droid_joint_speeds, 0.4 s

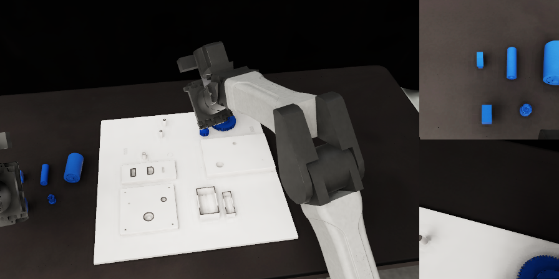R joints 15 137 115 -25 0 0, 574 -96 37, 65 18 -74, 26 -97 0, 12. L joints 6 84 47 -7 0 0, 366 288 69, 71 7 -70, 10 -100 0, 29. Camera -121 10 706, 69 -12 -71, -16 -99 0

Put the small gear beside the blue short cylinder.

[-0.09, -0.08, 0.37, -0.43, 0.03, 0.03, 1.00, 0.00, -0.01, 0.00, 0.00, 0.00, 0.00, 0.60]
